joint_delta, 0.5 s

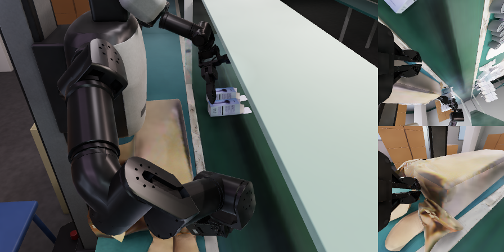R joints -50 -72 81 -111 -47 59 65, 148 -259 75, -59 49 -64, 54 -35 -76, 1. L joints -55 78 -71 -91 75 49 -55, 361 302 149, 1 -78 -62, -47 -55 69, 3. Camera 181 -809 818, 6 81 -58, 100 -7 0

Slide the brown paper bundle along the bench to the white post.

R507515489487462502489502 L500500500500500500500501
